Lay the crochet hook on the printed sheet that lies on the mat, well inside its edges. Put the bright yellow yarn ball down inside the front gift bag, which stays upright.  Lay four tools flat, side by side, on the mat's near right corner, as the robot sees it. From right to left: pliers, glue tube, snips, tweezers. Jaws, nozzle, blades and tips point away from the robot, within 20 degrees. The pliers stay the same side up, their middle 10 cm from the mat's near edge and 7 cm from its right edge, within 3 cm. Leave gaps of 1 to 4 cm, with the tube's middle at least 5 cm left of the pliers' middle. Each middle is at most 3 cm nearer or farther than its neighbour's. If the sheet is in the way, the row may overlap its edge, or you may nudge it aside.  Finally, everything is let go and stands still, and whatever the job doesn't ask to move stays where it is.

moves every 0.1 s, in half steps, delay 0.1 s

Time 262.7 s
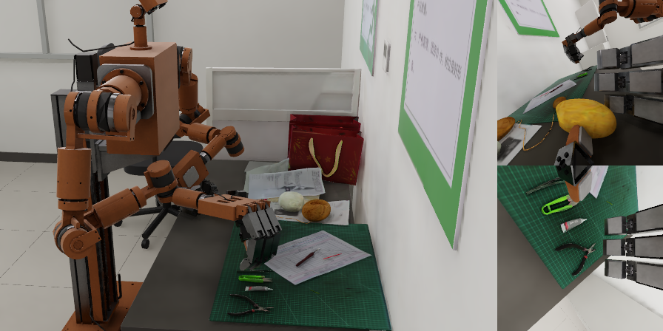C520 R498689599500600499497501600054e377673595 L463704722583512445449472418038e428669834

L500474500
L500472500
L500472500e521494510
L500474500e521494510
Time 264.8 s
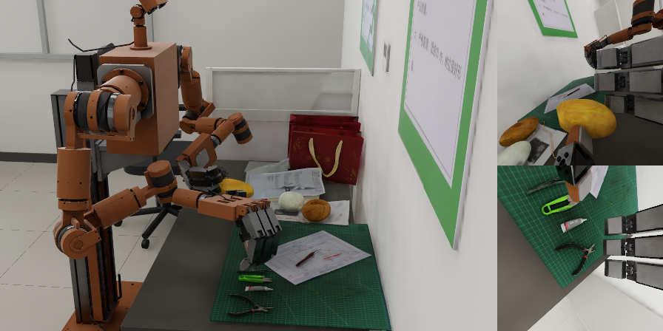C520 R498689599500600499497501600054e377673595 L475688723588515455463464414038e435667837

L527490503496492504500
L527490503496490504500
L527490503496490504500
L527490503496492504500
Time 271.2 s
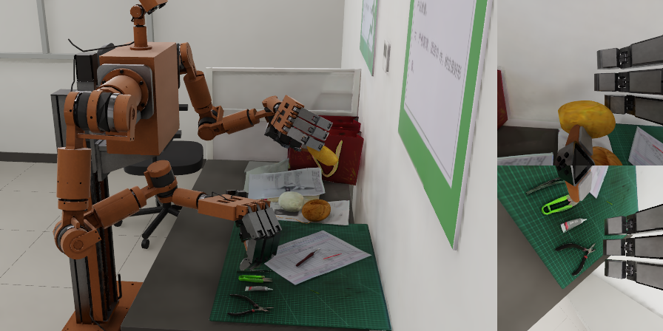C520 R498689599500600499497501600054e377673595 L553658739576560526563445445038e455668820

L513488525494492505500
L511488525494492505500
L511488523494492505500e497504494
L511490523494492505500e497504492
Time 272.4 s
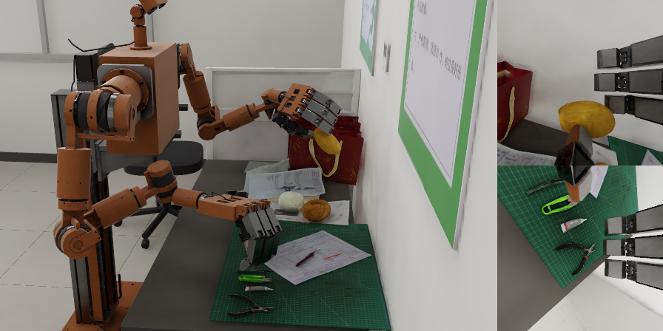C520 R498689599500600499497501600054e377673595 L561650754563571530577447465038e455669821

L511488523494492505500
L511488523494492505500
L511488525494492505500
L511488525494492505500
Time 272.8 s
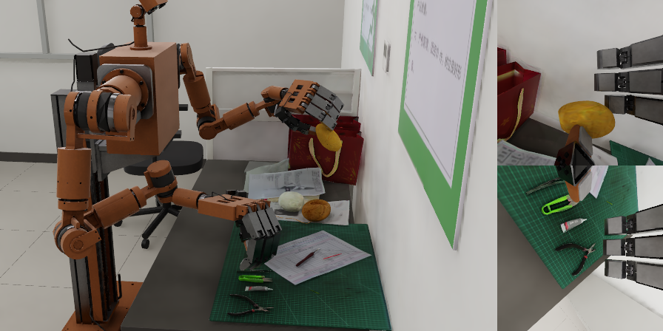C520 R498689599500600499497501600054e377673595 L562648758559574531580448471038e455668822

L511488525494492505500e503502492
L511488525494492505500e505502491
L511490523496492504500
L511490523496492504500
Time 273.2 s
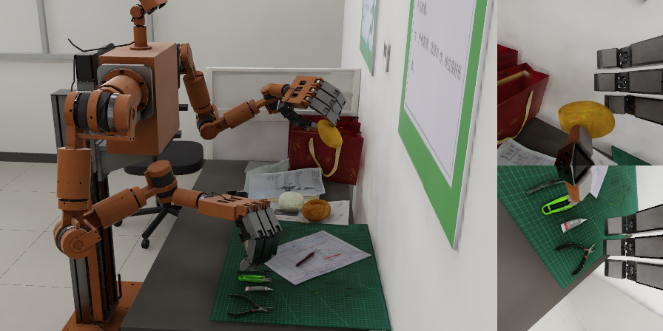C520 R498689599500600499497501600054e377673595 L565646764554578531584450478038e456668822

L511488525494492505500
L511488525494492505500
L511488525494492505500
L511488525494492505500
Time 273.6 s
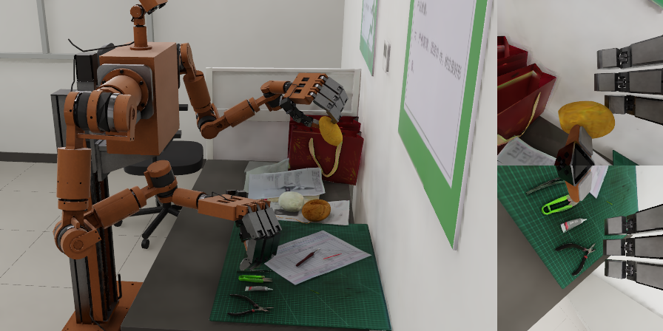C520 R498689599500600499497501600054e377673595 L566644768549581531587453484038e457668823

L513488525494492505500
L511490523494492505500
L511488525496492502500
L511488525496492502500e507498493
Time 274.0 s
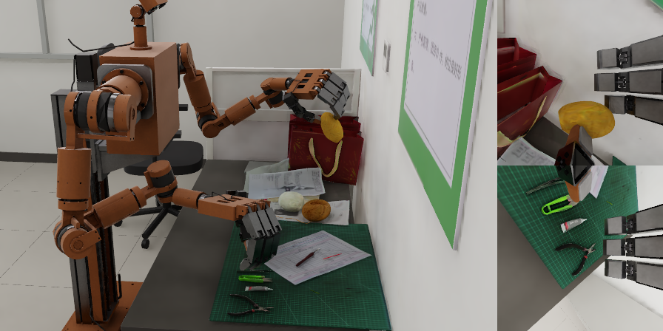C520 R498689599500600499497501600054e377673595 L569642774544584530589456492038e458667823

L511490525494492505500e509498493
L511490523494492505500
L511488525494492505500
L511488525494492505500
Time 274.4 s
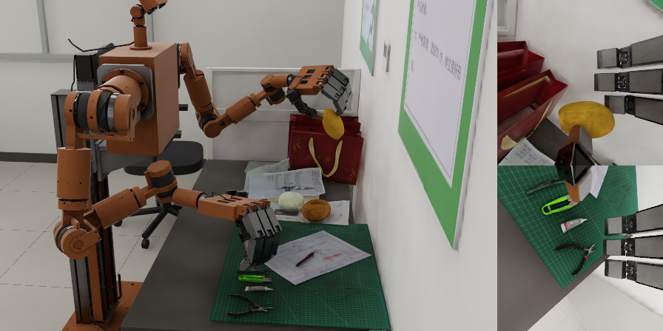C520 R498689599500600499497501600054e377673595 L571640778540587529591458498038e459667823

L511488525494492505500
L511492525494492505500
L509494527494492503500
L507494527494492503500
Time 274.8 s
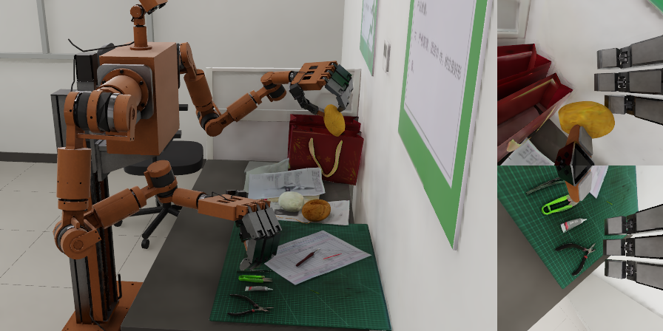C520 R498689599500600499497501600054e377673595 L573637783536589528592461505038e460666824

L507494527494492503500
L509494527494492503500
L509494527494492505500e507500491
L507494527494492505500e509498491
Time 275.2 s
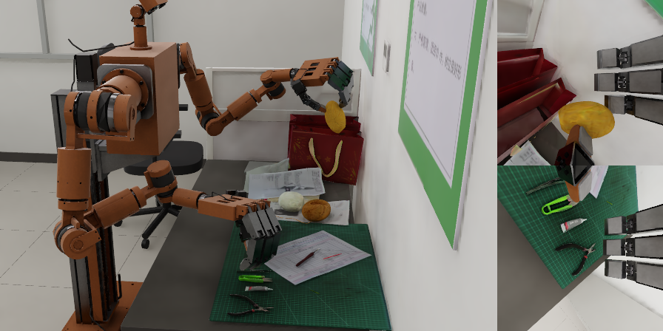C520 R498689599500600499497501600054e377673595 L575636790531591526593464513038e461665825

L504496516
L504496516496496500500
L504498522494494503500
L505498526494492503500
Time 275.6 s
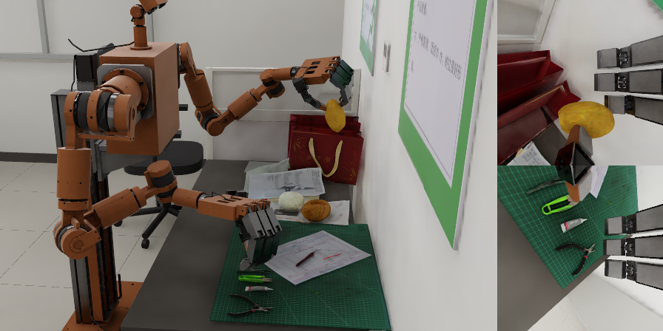C520 R498689599500600499497501600054e377673595 L576635793529593524593466517038e461665824

L505498524496494500500
L504498520496494500500
L504500518496494502500
L504498516
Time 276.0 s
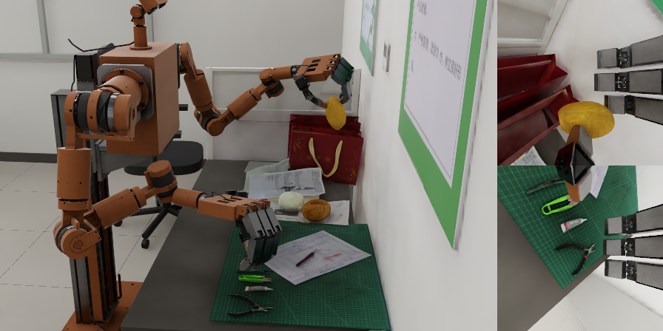C520 R498689599500600499497501600054e377673595 L577634798528594522592468523038e461665824

L504498514496496502500
L504500514e503502492
L504500514498496500500
L501500510
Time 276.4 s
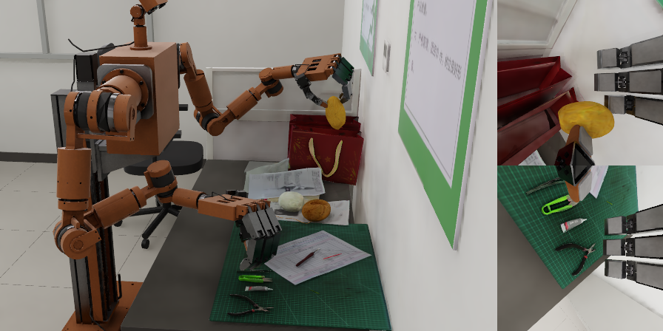C520 R498689599500600499497501600054e377673595 L577635801525594521592470526038e462665824

L501498508
L501500506498498500500
L501500506
L501500508498498502500
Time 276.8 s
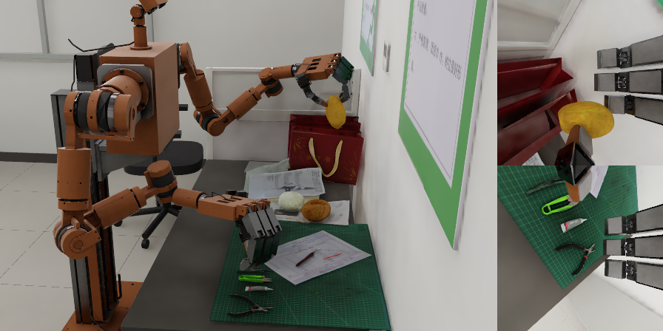C520 R498689599500600499497501600054e377673595 L578634803525595521591470527038e462665824

L503500508
L503500506498498500500
L501500506
L501498506
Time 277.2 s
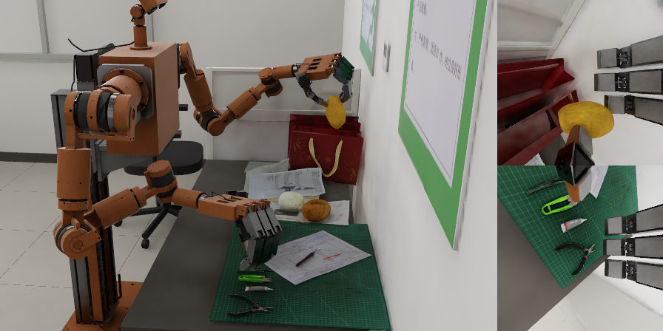C520 R498689599500600499497501600054e377673595 L578634804524595519591471529038e462665824

L500498504500498500500
L500500504
L501502506498498500500
L502500504
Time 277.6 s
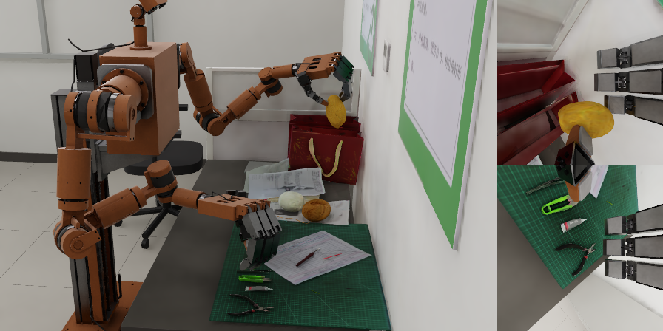C520 R498689599500600499497501600054e377673595 L578634805524595519591471530038e462665824

L502500504
L500500504498498502500
L501498506
L501498506
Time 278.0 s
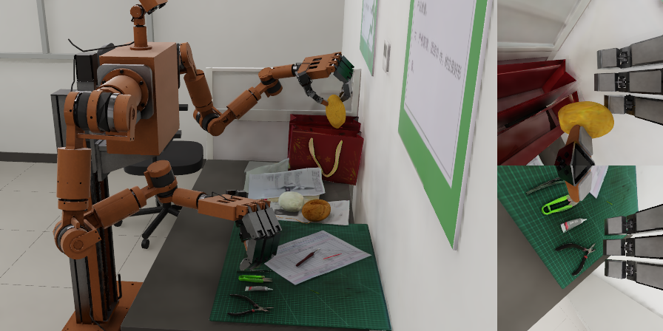C520 R498689599500600499497501600054e377673595 L578634806523596518591473531038e462665824

L500500504
hold
hold
hold
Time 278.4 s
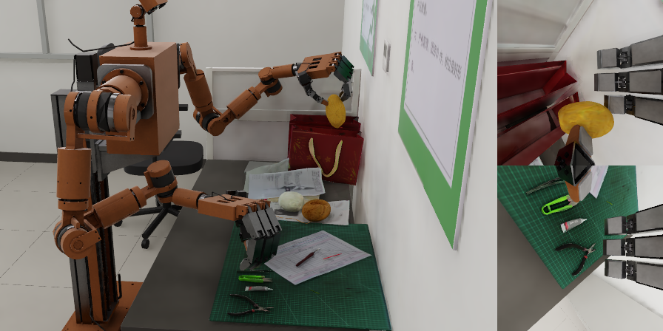C520 R498689599500600499497501600054e377673595 L578634806523596518591473532038e462665824

hold
L500512500
L500524500
L500528500
L500528500500500498500
L500528500
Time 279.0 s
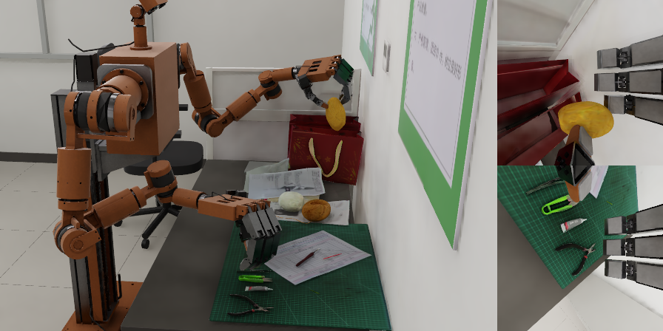C520 R498689599500600499497501600054e377673595 L579638807524595519590471532038e460666823

L500530498498502500500
L502530500
L500528500500502498500
L500528498
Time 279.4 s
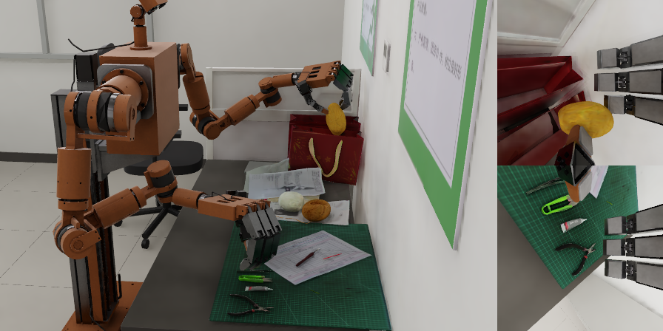C520 R498689599500600499497501600054e377673595 L579643808525595519590470531038e458668820

L500524498e498506480
L500526500e498506480
L500528498500502500500
L500528500
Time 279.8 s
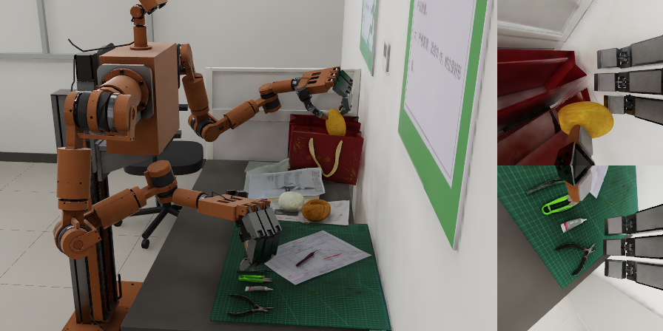C520 R498689599500600499497501600054e377673595 L579649807526595519590470530038e456670817

L500528498
L500530498500502498500
L500530500
L500526498
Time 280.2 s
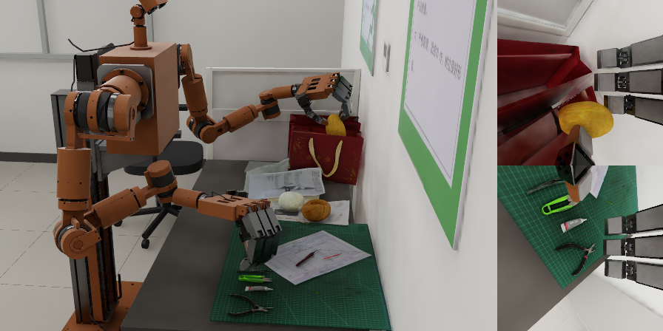C520 R498689599500600499497501600054e377673595 L579655808527594519590469530038e455671815

L500524500
L500522500500502500500
L500522500
L500520498e500502486
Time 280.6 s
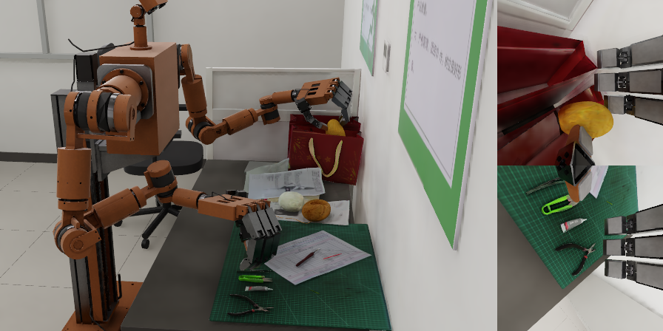C520 R498689599500600499497501600054e377673595 L579660808527594519590468529038e454671814

L498518498e502502484
L500514498500502498500
L500514500
L500510500
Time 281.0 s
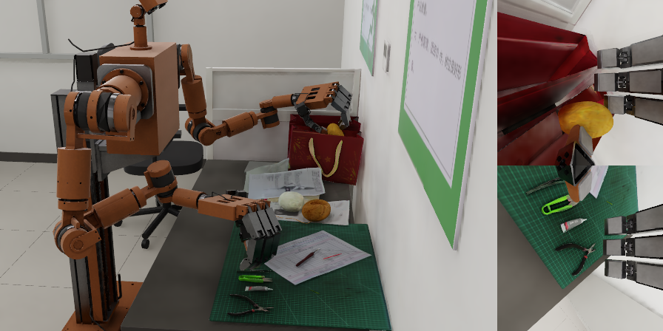C520 R498689599500600499497501600054e377673595 L579664807528594519590468528038e454672811

L500508500
L500510498
L500510498
L500510500
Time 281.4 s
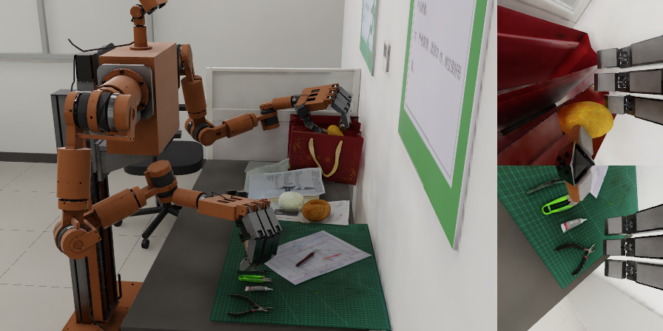C520 R498689599500600499497501600054e377673595 L579665807528594518590468528038e454672811

L500508500
L500508498502502500500
L500506500
L500506500
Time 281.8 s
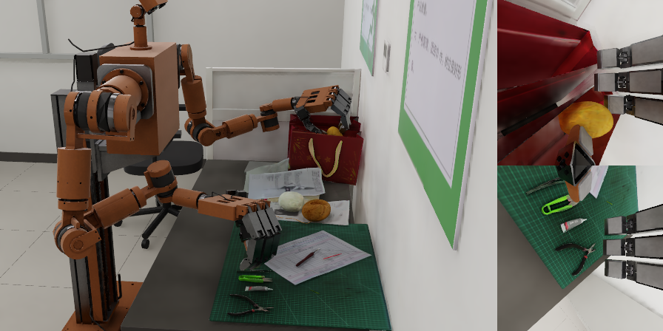C520 R498689599500600499497501600054e377673595 L579667807528594519591467527038e453672811

L498506500
L498506498
L500504500
L500504500
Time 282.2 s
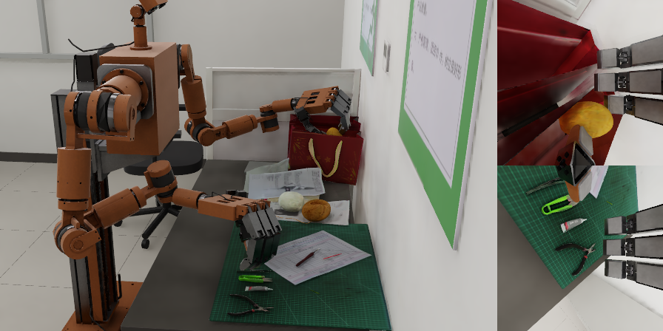C520 R498689599500600499497501600054e377673595 L579668808528594519590467527038e453672811

L500506500
L500506500
L500506500
L500506500
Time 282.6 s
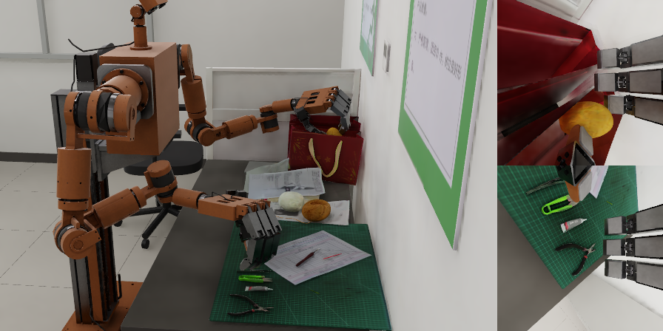C520 R498689599500600499497501600054e377673595 L579668808529594518590467528038e453672810

L500508500502500498500
L500508500
L500506502
L500506504
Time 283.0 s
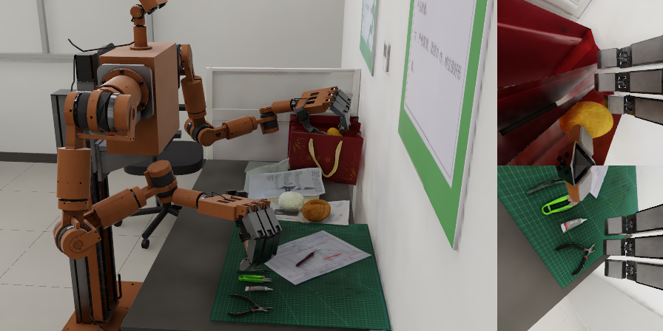C520 R498689599500600499497501600054e377673595 L579668808530594517590467528038e453672810

L502506502
L502506502
L500506502
L500506502
L500506504
L500504504
L502504502
L502506502
L500506502
L500506504
L500506504
L500504504
L500506504504500500516
L502506502504500500516
L502504502
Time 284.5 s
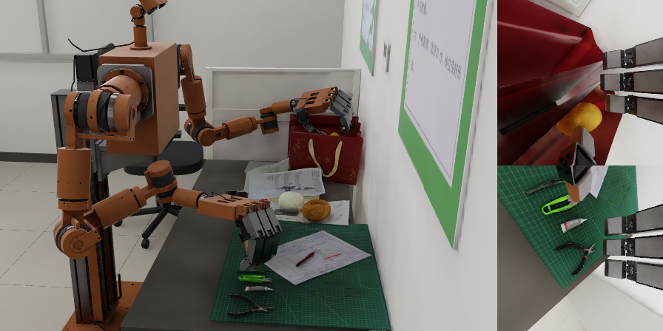C520 R498689599500600499497501600054e377673595 L579668807530594516590467527052e453672810

L500504504
L499512506
L500504502
L498510502
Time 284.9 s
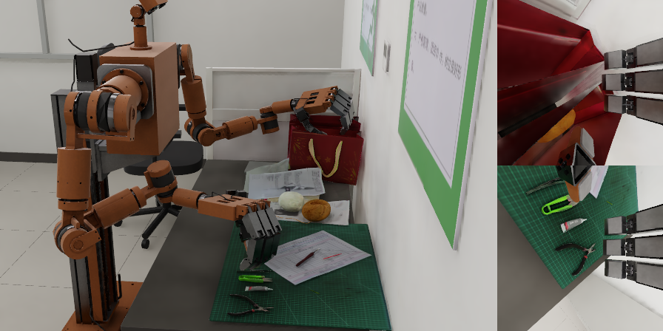C520 R498689599500600499497501600054e377673595 L580668807530594517590466527053e453672810

L498504502
L500502502
L500500502
L500496502
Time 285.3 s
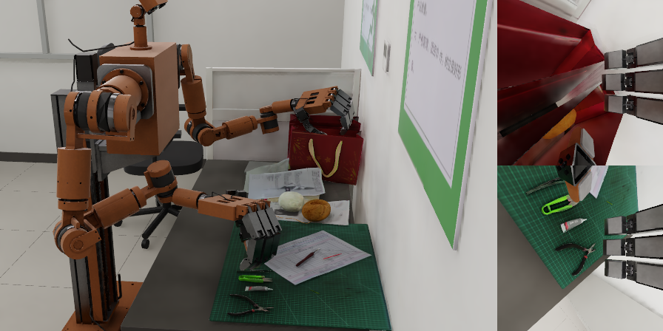C520 R498689599500600499497501600054e377673595 L579668808530594518590466527053e453672810

L500486500
L500478500
L500476500
L498476500
